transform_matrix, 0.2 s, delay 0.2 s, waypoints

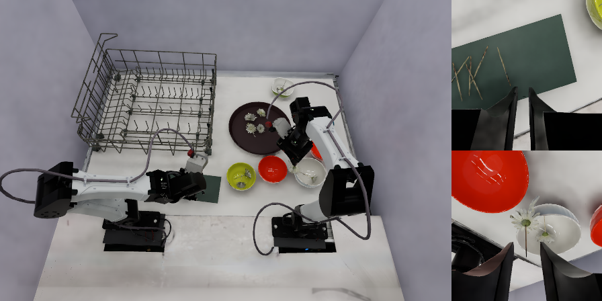R 222 -282 133, 3 6 -100, 75 -66 -1, 33. L 121 82 67, 57 -29 -77, -38 -92 6, 13. Camera -199 -21 976, 47 0 -88, 4 -100 2
right matrix: 0.663 0.748 0.035 0.222 0.746 -0.663 0.056 -0.282 0.065 -0.012 -0.998 0.133; gripper: 0.033
left matrix: 0.728 -0.381 0.570 0.121 -0.257 -0.922 -0.288 0.082 0.636 0.063 -0.769 0.067; gripper: 0.013

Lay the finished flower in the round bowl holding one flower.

right matrix: 0.669 0.742 0.034 0.221 0.742 -0.670 0.022 -0.287 0.039 0.011 -0.999 0.130; gripper: 0.032
left matrix: 0.729 -0.391 0.563 0.121 -0.263 -0.918 -0.297 0.082 0.632 0.068 -0.772 0.068
